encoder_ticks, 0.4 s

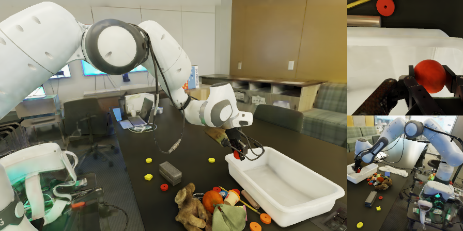R joints 2 55 4 -82 -17 155 25, 792 69 137, 31 -3 -95, 13 99 1, 40. Camera 262 -432 552, 39 87 -30, 91 -42 -6
2065,2671,2097,1115,1855,3806,2334,40

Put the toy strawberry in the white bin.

2049,2837,2095,1283,1831,3879,2264,0
